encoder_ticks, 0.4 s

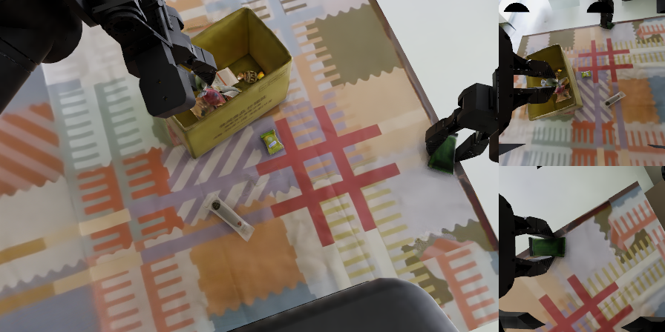R joints -45 -88 73 -89 20 -50 59, 269 -449 14, -15 10 -98, 56 83 0, 44. L joints -85 21 -78 -74 -10 -40 -79, 475 -26 207, 8 -31 -95, 5 95 -30, 19. Camera 151 2 793, 27 -9 -96, -33 -94 0
1530,1050,2877,1034,2277,1474,2718,44,1075,2292,1158,1207,1929,1595,1145,19

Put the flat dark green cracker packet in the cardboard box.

1518,1026,2869,1011,2245,1468,2749,43,1075,2257,1156,1338,1914,1524,1185,17
